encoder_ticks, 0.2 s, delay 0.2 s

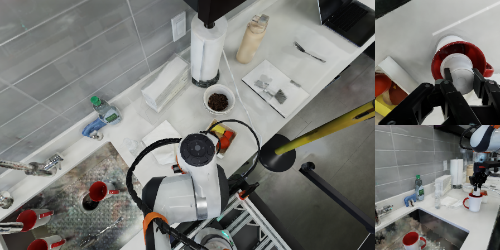R joints -33 -34 11 -171 9 137 -7, 277 -126 155, 0 -2 -100, 41 91 -1, 31. Camera 229 -60 849, 26 -21 -94, -61 -79 0
1669,1656,2177,106,2146,3602,1966,31

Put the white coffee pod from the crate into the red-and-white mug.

1671,1777,2184,92,2151,3731,1968,0
